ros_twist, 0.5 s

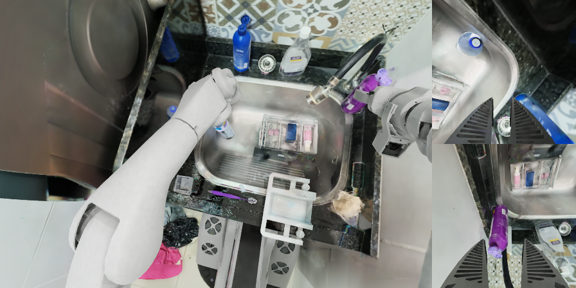R 699 -223 449, 59 -8 -80, 6 100 -5, 77. L 749 174 304, 52 -2 -85, 69 60 41, 35. Camera 354 65 1027, 23 16 -96, 22 -97 -11

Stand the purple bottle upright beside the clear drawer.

right_twist: {linear: {x: 0.094, y: -0.039, z: -0.098}, angular: {x: 0.00, y: -0.12, z: 0.12}}
right_gripper: {position: 0.078}
left_twist: {linear: {x: 0.000, y: 0.000, z: 0.000}, angular: {x: 0.00, y: 0.00, z: 0.00}}
left_gripper: {position: 0.036}
